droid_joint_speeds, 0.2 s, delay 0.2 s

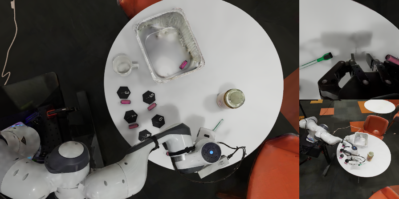R joints -37 78 36 -54 -47 121 -103, 733 -248 43, 0 -6 -100, -98 -19 1, 37. Camera 564 -71 1207, 2 9 -100, 96 -28 0

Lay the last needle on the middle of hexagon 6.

[0.00, -0.01, -0.01, -0.01, 0.01, 0.01, 0.00, 0.59]
